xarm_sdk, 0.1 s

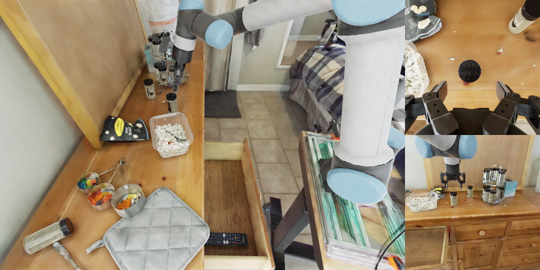R 666 -166 140, 25 6 -97, 22 -98 -1, 72. Camera 391 513 539, 17 -71 -69, -97 -24 0
arm.set_servo_cartesian([666.2, -166.2, 139.5, -179.6, -15.0, 12.6])
arm.set_gripper_position(721)

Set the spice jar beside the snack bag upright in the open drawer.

arm.set_servo_cartesian([676.1, -159.5, 104.3, -179.6, -15.1, 12.6])
arm.set_gripper_position(722)
